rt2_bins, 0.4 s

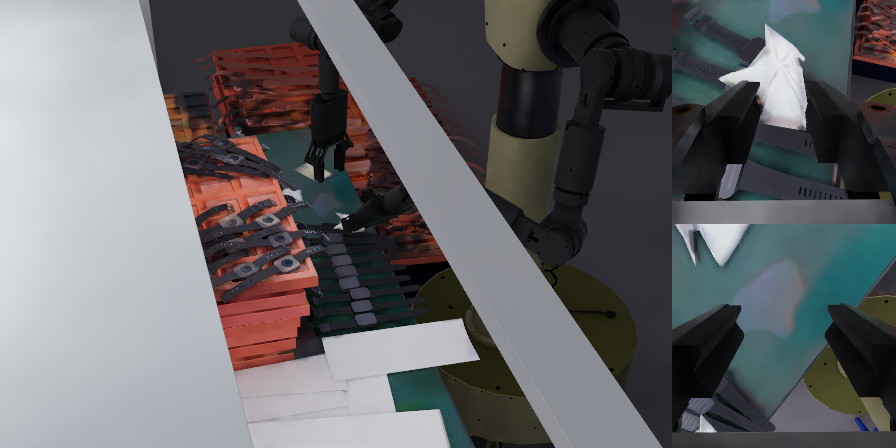R 495 -104 80, 0 0 -100, -84 -54 0, 53. L 477 103 65, 18 -68 -71, -97 -24 -1, 29. Base. Camera 923 1881 1364, -18 -80 -58, -98 22 0

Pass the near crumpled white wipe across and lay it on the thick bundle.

0 132 117 122 128 128 225 70 141 216 126 128 128 143 169 128 128 128
